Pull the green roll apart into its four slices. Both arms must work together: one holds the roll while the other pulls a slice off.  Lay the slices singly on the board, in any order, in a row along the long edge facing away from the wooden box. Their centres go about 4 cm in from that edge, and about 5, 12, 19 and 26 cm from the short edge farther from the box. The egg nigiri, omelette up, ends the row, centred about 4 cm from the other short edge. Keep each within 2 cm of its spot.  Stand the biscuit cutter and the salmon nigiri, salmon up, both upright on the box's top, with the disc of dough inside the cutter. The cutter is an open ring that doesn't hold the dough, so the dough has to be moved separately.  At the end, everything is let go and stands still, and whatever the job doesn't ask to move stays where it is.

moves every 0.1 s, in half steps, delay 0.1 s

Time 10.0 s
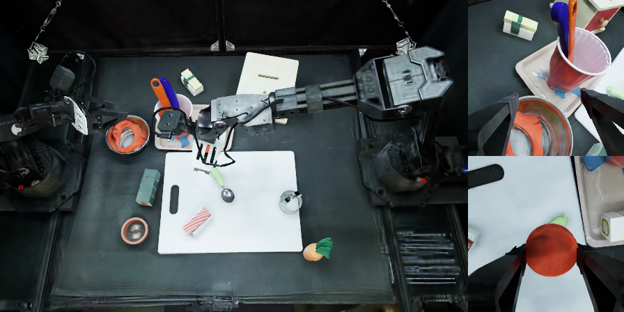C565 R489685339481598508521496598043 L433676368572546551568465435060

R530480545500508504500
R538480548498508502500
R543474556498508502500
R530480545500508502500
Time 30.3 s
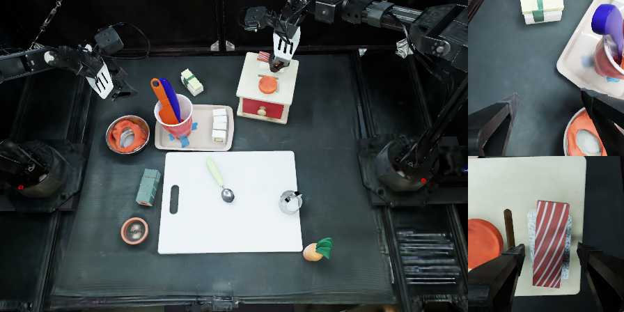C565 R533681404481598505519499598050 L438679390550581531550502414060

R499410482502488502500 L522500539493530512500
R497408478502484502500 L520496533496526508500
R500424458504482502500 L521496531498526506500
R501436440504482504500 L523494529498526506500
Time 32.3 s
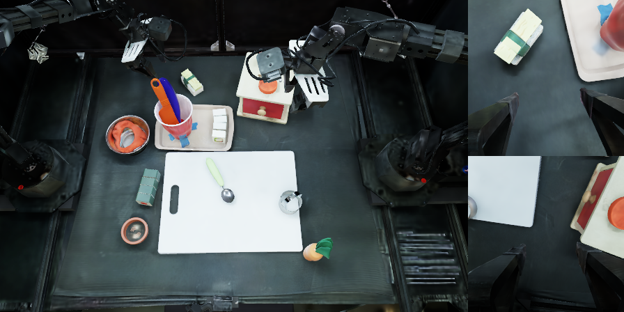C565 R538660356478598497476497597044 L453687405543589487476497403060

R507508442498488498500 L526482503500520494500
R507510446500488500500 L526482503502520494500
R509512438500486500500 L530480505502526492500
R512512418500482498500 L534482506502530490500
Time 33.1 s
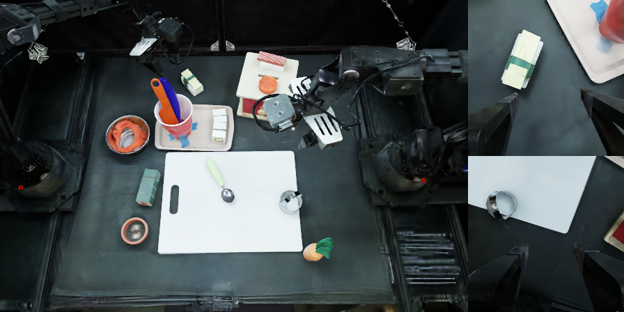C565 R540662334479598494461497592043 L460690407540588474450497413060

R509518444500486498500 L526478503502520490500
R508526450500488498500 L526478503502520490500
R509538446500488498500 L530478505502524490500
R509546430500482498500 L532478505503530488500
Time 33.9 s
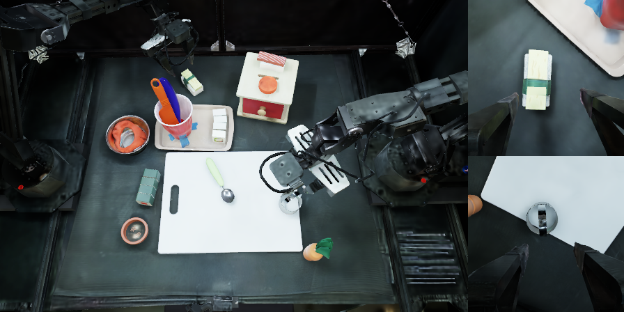C565 R542675316479597490445497583043 L466693409536585461426501433060

R505552486500492496500 L520484501502512492500
R504546494500496496500 L514492499502506492500
R504542498 L510496498502504494500
R504536498 L508492498502504494500
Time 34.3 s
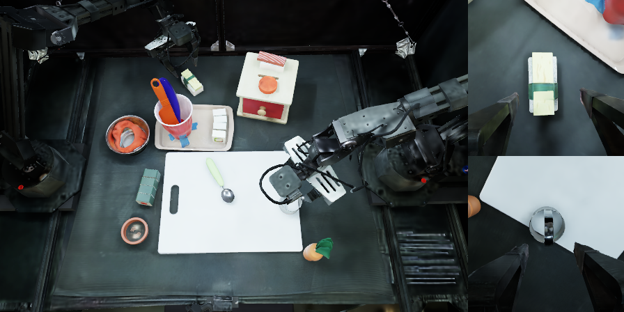C565 R543682314480597489442497582043 L468696409535584460423502436060

R506532498 L506492496502504494500
R504528498 L508490498502502494500
R504528498 L506490496
R504528498 L506492494
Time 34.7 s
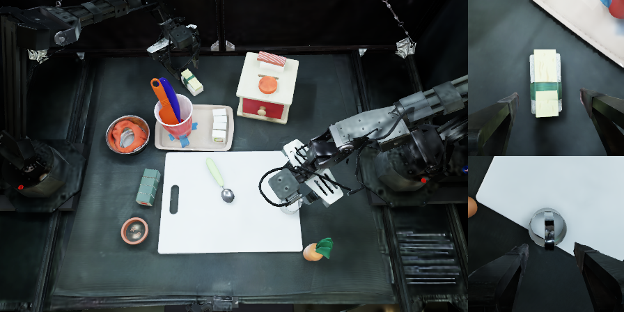C565 R542685314480597489443497582043 L468699410535584460423502436060

R506526498 L504488494500502494500
R506520498 L504482494
R506516498 L504478494
R506514498 L504476494
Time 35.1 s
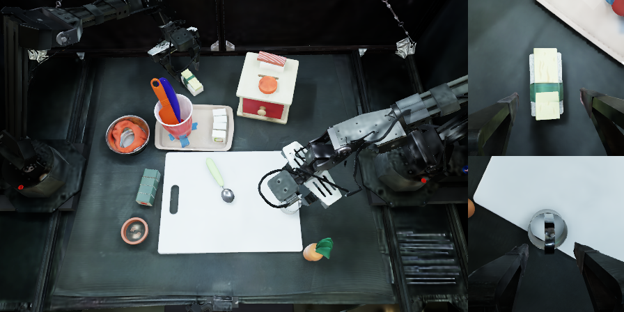C565 R542687314480597489443497582043 L468700410536584459423502437060

R506512500 L506476494
R506512498 L504476498
R508512498 L502478500
R504508500 L502480500
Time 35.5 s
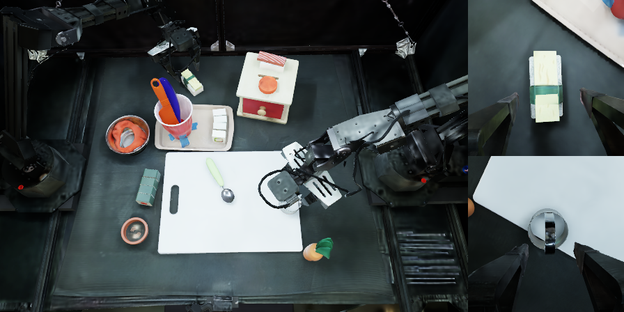C565 R543687314481598489442498582043 L469699409537584459422503437060

R502506498 L502486502
R502504498 L502492500
hold
hold
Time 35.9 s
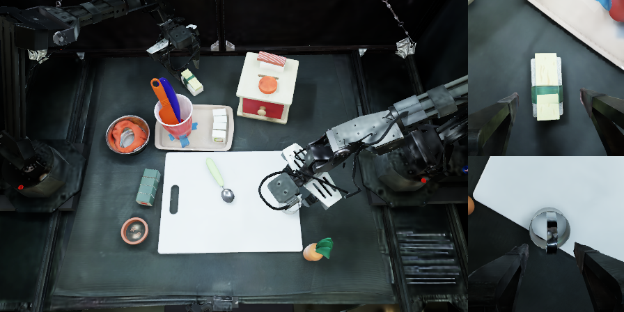C565 R543688314481598489442498581043 L469697409537584460422504437060

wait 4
R498512502500504500500
R498526504500510500500
R498540504500508500500
R498544504
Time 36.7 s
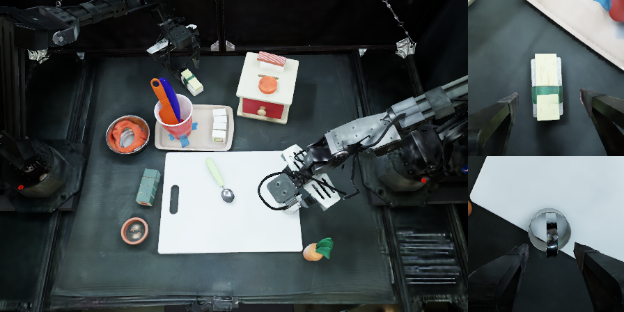C565 R543692314481598490444498583043 L469697409537584460422504437060

R498530502
R500514502
hold
hold
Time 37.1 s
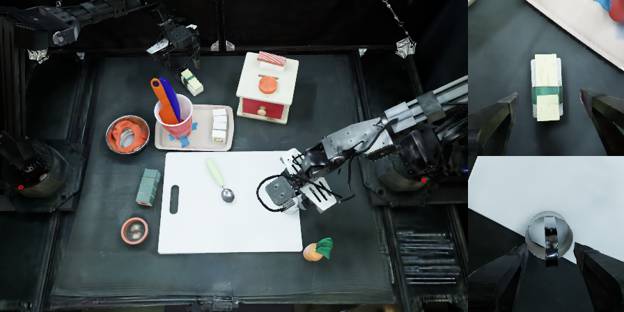C565 R543695314481598490445498583043 L469697409537584460422504437060

hold
hold
R500502500500500500460
R500502502500500500460
R500500502500500500472
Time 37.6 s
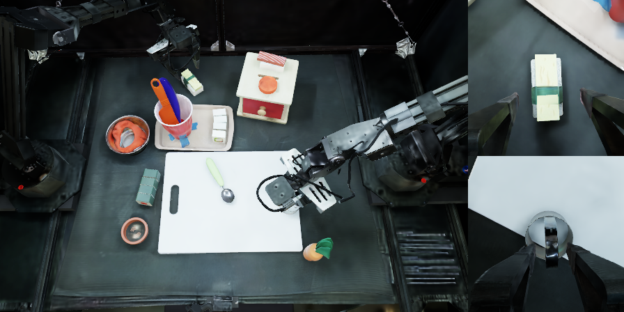C565 R543696314481598490445498583010 L469697409537584460422504437060

R500500500500500500491
R500500502500502500491
R500500500500500500491
R500480502
R500460500
R493428522500508502491
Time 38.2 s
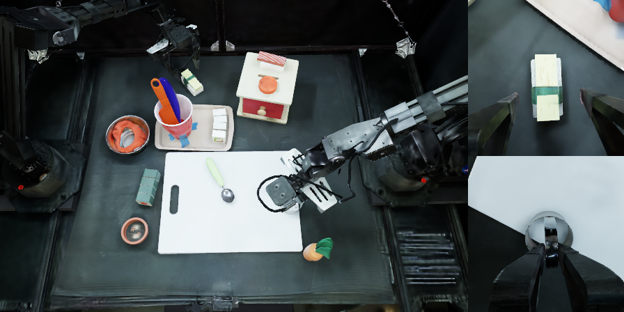C565 R544694315483598490444499583011 L469697409537584460422504437060

R482402539500516504491
R475400571500522504491
R472408589500524504491
R474426591500522504491
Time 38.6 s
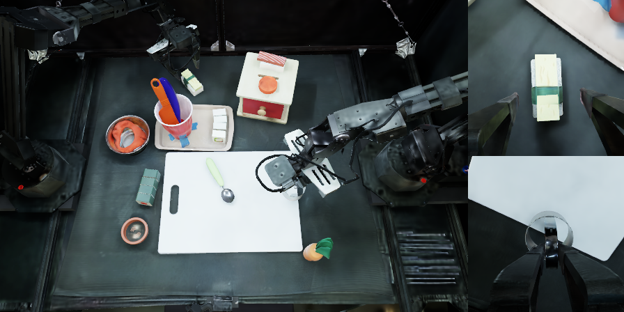C565 R542681324483598492454499589011 L469697409537584460422504437060

R476438581500518506491
R477444571500516506491
R477446571500516506491
R477450573500516504491
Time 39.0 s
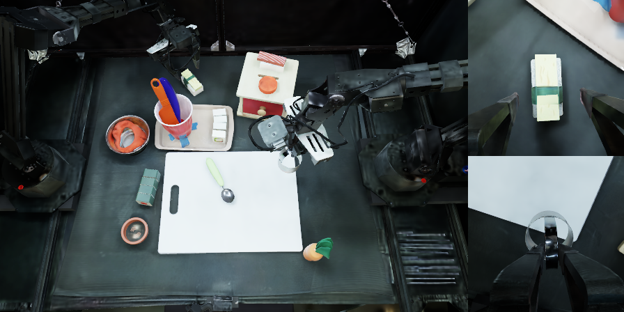C565 R539673337481598494463498593011 L469697409537584460422504437060

R479454573500514504491
R478456575500514504491
R476456575500516504491
R476458575500516502491
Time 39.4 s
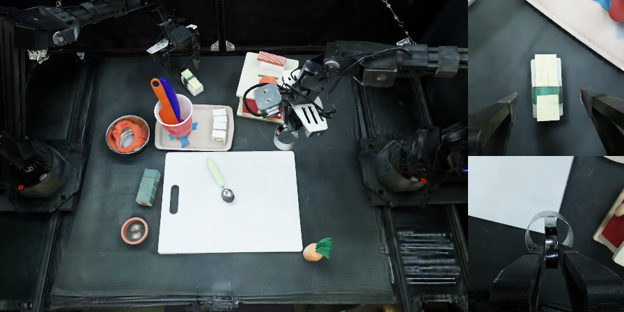C565 R537667350480598496472498596011 L469697409537584460422504437060

R478458575502516504491
R480458577502516506491
R480458575502514506491
R480460577502514506491
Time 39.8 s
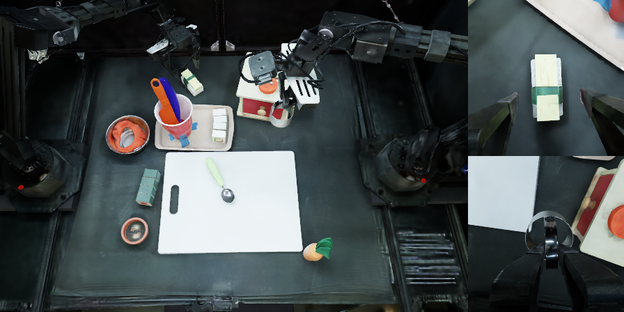C565 R534661363479598498481498598011 L469697409537584460422504437060

R480462579504516506491
R480462577504516506491
R480472579504514506491
R482480575504512506491
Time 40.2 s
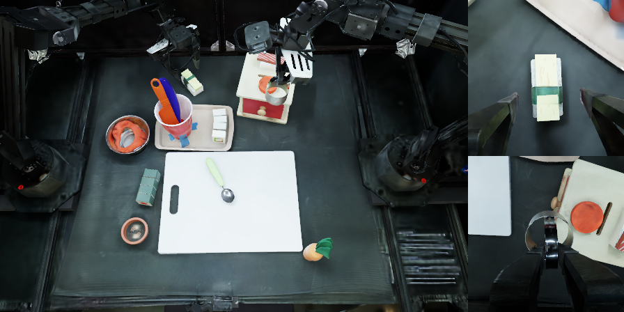C565 R531658375478597501490496599011 L469697409537584460422504437060

R485484567502512506491
R485484555502510506491
R488496535502508506491
R491504522504506504491
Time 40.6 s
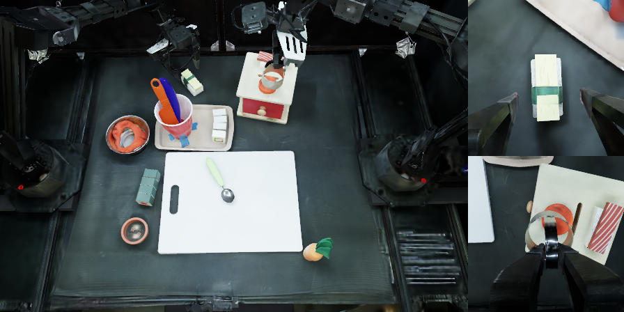C565 R530658385477597503497496600011 L469697409537584460422504437060

R493508514504504504491
R498512508
R500512506
R500512504
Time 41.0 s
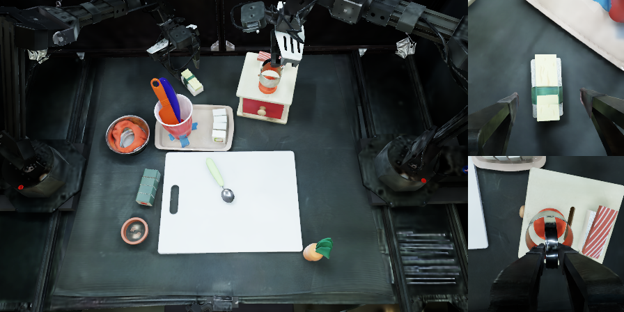C565 R529661386475597505498495600011 L469697409537584460422504437060

R500512506502502504491
R500512506
R500504504
R500498504
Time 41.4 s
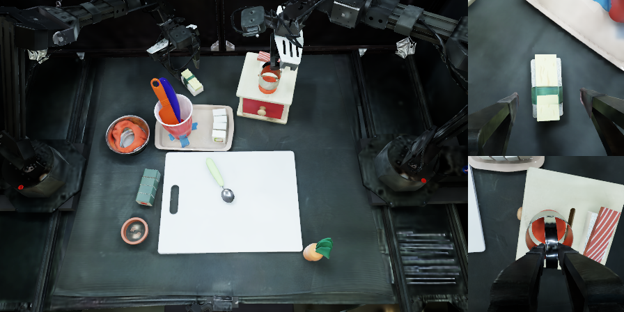C565 R528664387474597505499494600011 L469697409537584460422504437060

R498494502
R500494502
R500494502
R500496502
R498496500
R498496500
R500496500
R500496500
R500496502
R500496500
hold
R500496500
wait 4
R498508500498502498491
R500516500496502496491
R498522502496500494491
R498526502496500494491
R498524502496500494491
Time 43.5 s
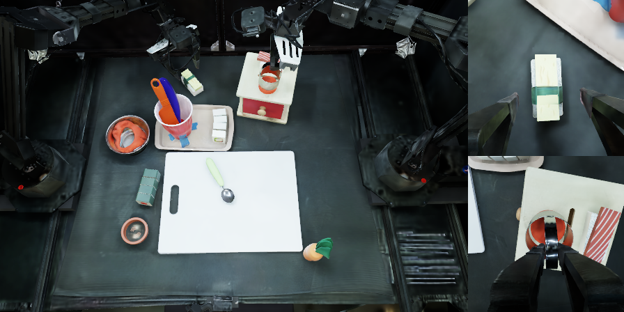C565 R528665387475597504499495600011 L469697409537584460422504437060

R498524502496500494491
R498526502496502494491
R498526502496502494491
R498518500496500496491
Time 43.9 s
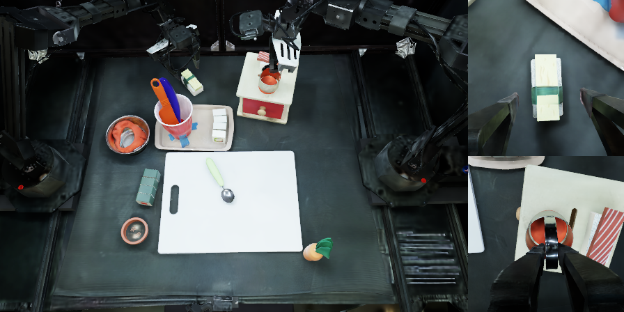C565 R528667387477597503499497600011 L469697409537584460422504437060

R498514502
R498512502
R498512502
R500510500
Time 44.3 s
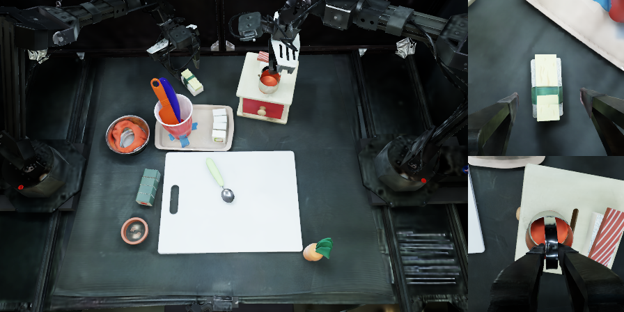C565 R528668387477597502499497600011 L469697409537584460422504437060

R500508502
R498506502
R500504500
R500502502
